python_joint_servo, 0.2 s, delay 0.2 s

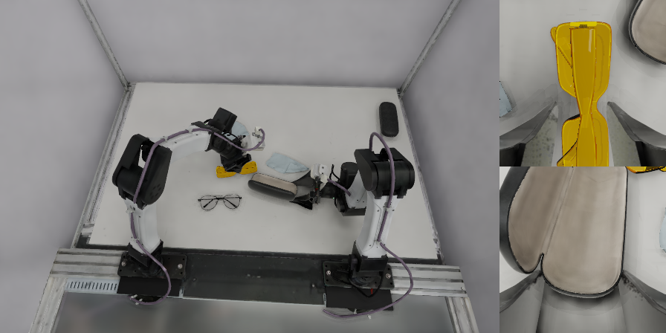R joints 5 119 23 67 -77 -28, 263 -124 17, 12 99 -12, 99 -12 0, 60. L joints -28 112 74 -27 26 43, 348 66 38, 11 -55 -83, -98 -21 1, 41. Camera -182 -12 960, 49 4 -87, 5 -100 -2
right.servo_j([0.084, 2.080, 0.394, 1.176, -1.350, -0.491])
right.gripper.move(0.060)
left.servo_j([-0.489, 1.950, 1.284, -0.464, 0.450, 0.758])
left.gripper.move(0.041)

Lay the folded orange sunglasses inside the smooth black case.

right.gripper.move(0.055)
left.servo_j([-0.486, 1.980, 1.228, -0.384, 0.451, 0.758])
left.gripper.move(0.040)
